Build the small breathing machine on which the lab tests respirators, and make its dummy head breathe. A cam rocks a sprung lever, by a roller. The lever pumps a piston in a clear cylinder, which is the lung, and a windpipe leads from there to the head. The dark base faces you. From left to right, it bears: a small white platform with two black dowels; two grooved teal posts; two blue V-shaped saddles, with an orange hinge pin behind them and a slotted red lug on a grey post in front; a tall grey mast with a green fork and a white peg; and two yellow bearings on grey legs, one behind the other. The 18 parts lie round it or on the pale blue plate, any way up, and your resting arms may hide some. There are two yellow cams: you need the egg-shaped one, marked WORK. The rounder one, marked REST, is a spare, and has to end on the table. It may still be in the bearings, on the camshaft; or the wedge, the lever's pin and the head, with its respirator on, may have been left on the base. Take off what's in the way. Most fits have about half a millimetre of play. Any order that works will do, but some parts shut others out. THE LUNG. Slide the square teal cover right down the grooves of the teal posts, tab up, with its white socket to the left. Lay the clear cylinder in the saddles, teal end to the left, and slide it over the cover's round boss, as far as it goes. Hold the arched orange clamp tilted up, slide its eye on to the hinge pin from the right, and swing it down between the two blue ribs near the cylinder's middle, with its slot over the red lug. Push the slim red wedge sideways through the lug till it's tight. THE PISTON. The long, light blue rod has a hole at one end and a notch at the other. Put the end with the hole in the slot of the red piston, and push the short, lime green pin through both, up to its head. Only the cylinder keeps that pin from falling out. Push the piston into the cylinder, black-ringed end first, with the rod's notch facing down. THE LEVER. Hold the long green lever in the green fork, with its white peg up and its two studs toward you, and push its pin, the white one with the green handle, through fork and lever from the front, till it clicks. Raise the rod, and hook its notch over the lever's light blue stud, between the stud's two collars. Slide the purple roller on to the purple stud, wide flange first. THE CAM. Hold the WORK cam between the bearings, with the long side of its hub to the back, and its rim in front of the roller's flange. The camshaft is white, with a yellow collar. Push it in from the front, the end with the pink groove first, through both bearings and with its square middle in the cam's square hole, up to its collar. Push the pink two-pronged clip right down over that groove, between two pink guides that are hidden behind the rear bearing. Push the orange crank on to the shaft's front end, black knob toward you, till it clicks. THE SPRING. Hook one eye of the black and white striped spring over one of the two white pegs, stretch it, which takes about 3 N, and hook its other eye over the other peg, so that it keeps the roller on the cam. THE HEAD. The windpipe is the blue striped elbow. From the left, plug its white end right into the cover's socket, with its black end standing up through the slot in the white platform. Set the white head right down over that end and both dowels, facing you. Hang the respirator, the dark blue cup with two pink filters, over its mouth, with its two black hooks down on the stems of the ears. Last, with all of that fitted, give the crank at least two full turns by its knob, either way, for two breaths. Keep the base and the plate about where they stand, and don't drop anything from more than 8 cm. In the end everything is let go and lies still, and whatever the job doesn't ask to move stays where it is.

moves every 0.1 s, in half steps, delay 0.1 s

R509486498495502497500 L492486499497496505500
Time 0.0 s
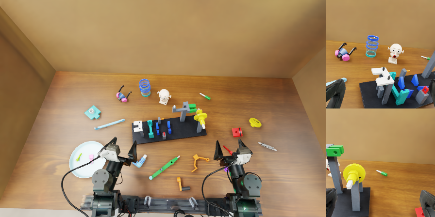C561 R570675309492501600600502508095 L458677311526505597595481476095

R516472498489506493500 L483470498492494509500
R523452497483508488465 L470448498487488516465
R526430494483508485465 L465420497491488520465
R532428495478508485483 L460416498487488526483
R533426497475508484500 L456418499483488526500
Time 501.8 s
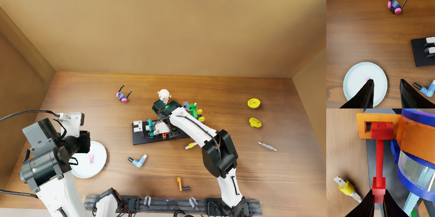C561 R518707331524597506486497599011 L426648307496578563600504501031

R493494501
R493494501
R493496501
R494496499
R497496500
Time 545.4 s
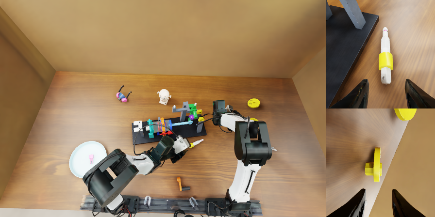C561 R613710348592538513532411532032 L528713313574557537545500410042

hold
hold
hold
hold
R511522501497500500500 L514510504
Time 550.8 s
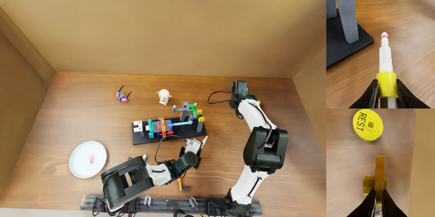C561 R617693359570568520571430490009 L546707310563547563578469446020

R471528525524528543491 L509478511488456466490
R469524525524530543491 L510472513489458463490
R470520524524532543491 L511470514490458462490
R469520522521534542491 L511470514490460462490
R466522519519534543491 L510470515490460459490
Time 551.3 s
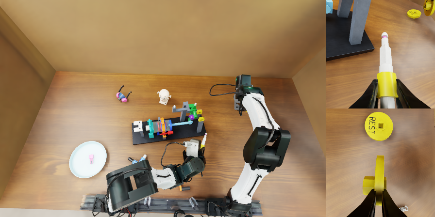C561 R612692359555581518582451470009 L548703310555539574580449467020

R465524517518536542491 L509470518490462459490
R462522517515536542491 L509472518492462458490
R461522515512538541491 L509472518492464458490
R460522514512538541491 L509474518493464459490
R459522512510540541491 L508474519493466459490
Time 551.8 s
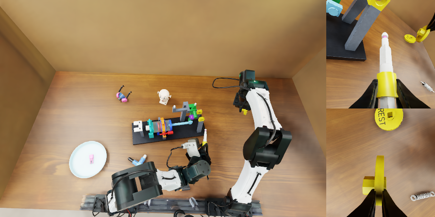C561 R606690358538591515582474449009 L550698313547530583569429487020

R456520509507540541491 L508474519494466457490
R456520509507542541491 L506476518495468458490
R453520509504542540491 L506478513495470461490
R451520506501542540491 L503482508495476465490
R448520508500542538491 L502484503496478470490
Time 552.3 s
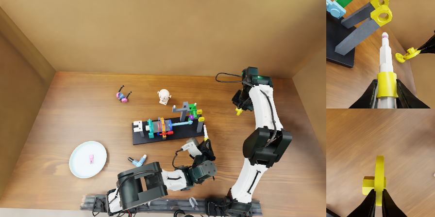C561 R598687356520597510571493430009 L552693316538523590550414500020

R435518508498540540491 L497492515498484478490
R425516508495538539491 L495496529500488487490
R424516507494538538491 L494500528501492494490
R425516508493540539491 L496502521
R421518507491540537491 L498500517
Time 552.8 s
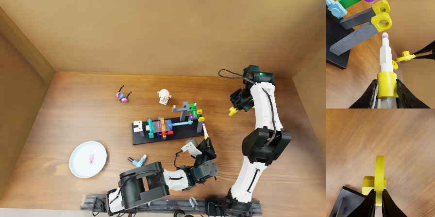C561 R590685354502600507552505415009 L552692317535520591543410504020

R418518506490540539491 L498500514
R414506502489540537491 L498500514
R411494497489540537491 L498502514
R406496498490540536491 L499502511
R403500497490538536491 L498500507
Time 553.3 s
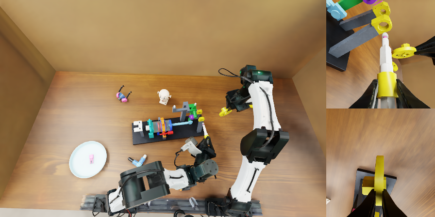C561 R578683352484599503528508404009 L552692318534520592542410504020

R403504490489532532491 L500500503
R409502491491524525491
R428500493494516518491
R438500493497510512491
R445504495497506510491
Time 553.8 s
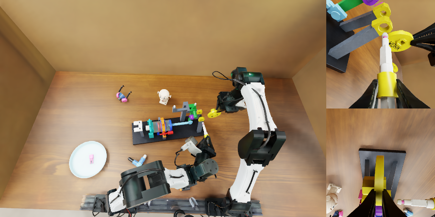C561 R565684349473596501513505401009 L552692319534520592542409504020

R449502494498502507491
R452502494498502507491
R459504497499500506491
R465504497499500506491
R472510500
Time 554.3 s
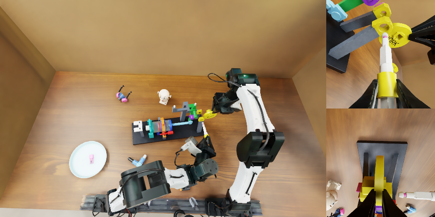C561 R560684348472596501512505401009 L552692319534520592542409504020

R477514500497500505491
R480520501495500504491
R483522501494500505491
R483520501494500505491
R481518502495500504491
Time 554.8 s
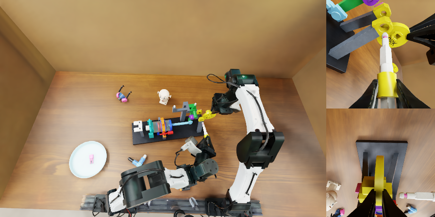C561 R560685348472596501511504401009 L552692319534520592542409504020

R482518504495500504491
R481518502495498504491
R481518502495498504491
R481518502495498504491
R484518502495498504491
R488518502495500504491
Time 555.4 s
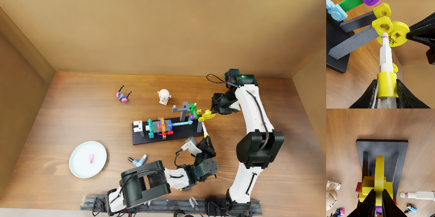C561 R559684348471596501511505401009 L552692319534520592542409504020

R493518501
R497514500
R498508501
hold
hold
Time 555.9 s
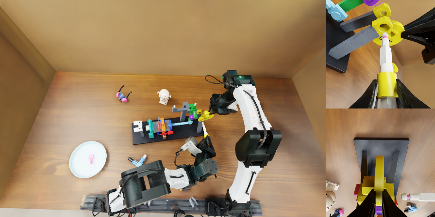C561 R558687348470595499511502401009 L552692319534520592542409504020

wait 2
R499494498502498499491
R499490498505498496491
R498486497505498496491
R499480496506498495491
R501486494503498495491
R502492496
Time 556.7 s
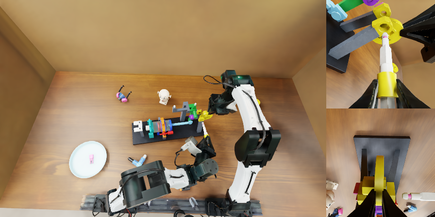C561 R557687348470595499512503401009 L552692319534520592542409504020

R502498496499498496491
R502500496
R503498498
R503498498
R503498498
R503498498
R503498498
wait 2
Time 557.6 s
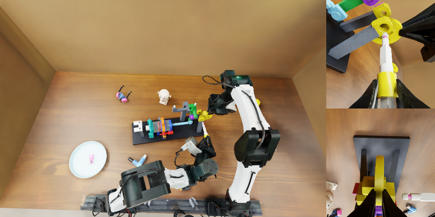C561 R556687348471596499513503401009 L552692319534520592542409504020

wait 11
R502500499
R502500496
R502500496
R502500496
R502500496
R502500496
R501500494
R501500494
R501500494
R502496496
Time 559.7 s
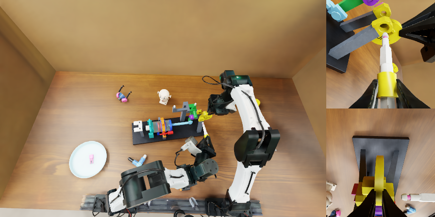C561 R556688348472596498513502401009 L552692319534520592542409504020

R500496497
R502494499
R502494499
R500492500
R500494500
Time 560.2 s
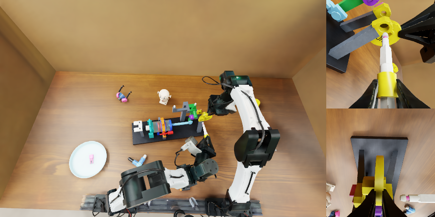C561 R556688347472596498513502401009 L552692319534520592542409504020

R500496500
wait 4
R498500501
R497500500
R496500501
R496500501
R494500502
R493500501
R491500502
R491500502
R493500501
R491500502
R491500502
R493500501
R494500502
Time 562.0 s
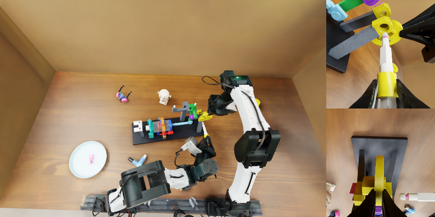C561 R556687347473596498513502401009 L552692319534520592542409504020

R494500502
R494498502
R494498502
R494498502
R494498502
R494498502
R494498502
R494498502
R496498501
R497498502
R496498501
R495500504
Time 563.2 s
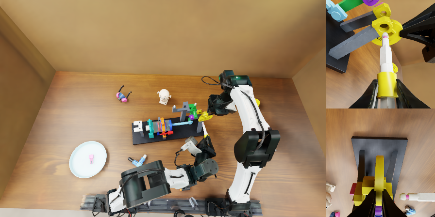C561 R556687347473596499513502401009 L552692319534520592542409504020

R495500504
R494502502
R504506502
R515508503
R518510504499504496491
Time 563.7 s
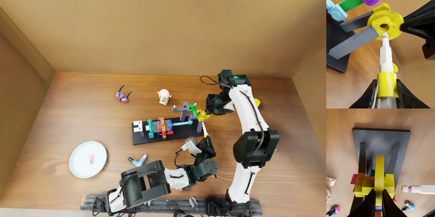C561 R553686347470595498515503401009 L552692319534520592542409504020

R518510504499504496491
R518510504499504496491
R518510504
R517510502
R514510502
R511508501
R511508501
R511508501
R508508501
R506506501
R503504500
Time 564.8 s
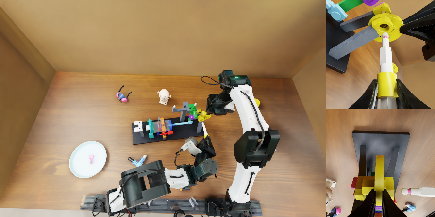C561 R555687347471596499513503401009 L552692319534520592542409504020

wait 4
R494502499
R492502499
R488502497
R485500497
R482500496
